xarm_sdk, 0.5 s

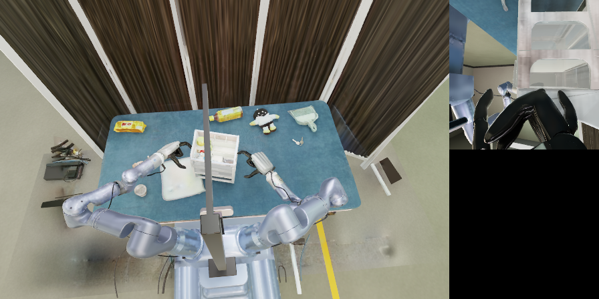R 361 -125 209, 4 88 -47, 84 23 50, 105, tips -16 73 137, -22 164 138, -26 84 88, -42 83 81, -55 84 64. L 404 135 238, -26 -87 -42, 96 -29 -1, 99, tips 30 73 133, 45 158 136, 36 81 79, 48 81 65, 66 80 60. Camera -177 -32 1308, 50 -1 -87, -6 -100 -2
right.set_servo_cartesian([360.7, -124.6, 208.6, 133.4, -46.8, 142.8])
right.set_gripper_position(849)
right.move_thumb(-15.7, 72.8, 137.3)
right.move_index(-22.4, 163.5, 137.9)
right.move_middle(-26.2, 84.1, 88.2)
right.move_ring(-41.7, 82.6, 81.0)
right.move_little(-54.8, 84.2, 63.6)
left.set_servo_cartesian([403.5, 134.6, 237.6, -178.3, 65.1, 75.0])
left.set_gripper_position(806)
left.move_thumb(30.5, 72.8, 132.9)
left.move_index(44.8, 158.3, 135.8)
left.move_middle(36.5, 80.7, 78.8)
left.move_ring(48.0, 81.4, 65.1)
left.move_little(66.2, 79.8, 59.7)

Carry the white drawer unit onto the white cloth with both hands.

right.set_servo_cartesian([367.2, -2.3, 215.0, 131.7, -47.0, 159.4])
right.set_gripper_position(850)
right.move_index(-22.4, 163.7, 137.8)
left.set_servo_cartesian([345.9, 230.0, 245.2, -177.6, 70.8, 85.5])
left.set_gripper_position(848)
left.move_thumb(30.4, 73.1, 132.8)
left.move_index(44.9, 157.8, 135.9)
